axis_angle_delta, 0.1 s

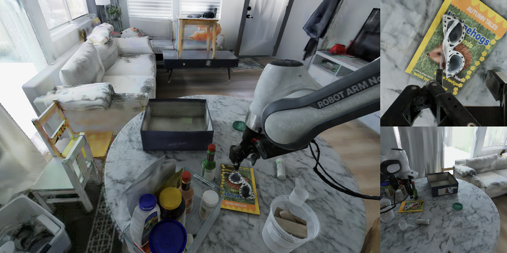R 543 18 119, 3 2 -100, 35 94 3, 60. Camera 371 443 586, 57 -55 -61, -66 -75 5

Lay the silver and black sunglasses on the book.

position: -1.0 -0.2 0.6; rotation: -0.50 0.83 0.25 1.9
